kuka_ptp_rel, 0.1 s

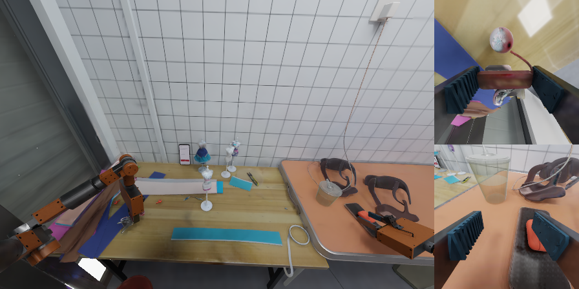R joints 74 -37 -71 -75 118 44 -77, 420 -670 117, 85 29 -43, 34 -94 2, 61. L joints -127 -65 138 -98 -50 116 -6, 443 379 79, -20 10 -97, -70 -71 8, 62. Torso joints 142. Base. Camera 56 -1 739, 83 0 -56, 0 -100 2

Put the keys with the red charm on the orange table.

R: PTP_REL {A1 -0.26, A2 1.07, A3 -1.10, A4 -3.82, A5 -3.70, A6 -0.21, A7 4.06}
R: GRIP(61.8)
L: PTP_REL {A1 -1.73, A2 -0.87, A3 -0.34, A4 6.37, A5 -3.91, A6 1.96, A7 5.09}
L: GRIP(48.1)
